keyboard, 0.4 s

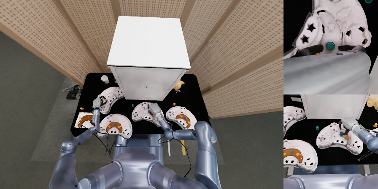R 92 829 164, -34 94 -10, -30 0 95, 33, tips 5 100 112, -7 129 139, -14 88 86, -30 82 72, -47 87 67. L -359 853 280, 60 67 45, -53 -8 84, 16, tips -14 108 109, -3 124 138, 8 84 88, 24 83 75, 41 91 65. Camera 901, 2 93 37, 100 -2 0

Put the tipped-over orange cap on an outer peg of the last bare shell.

R> d47 r15 w10 k1 e9 z6 L> x16
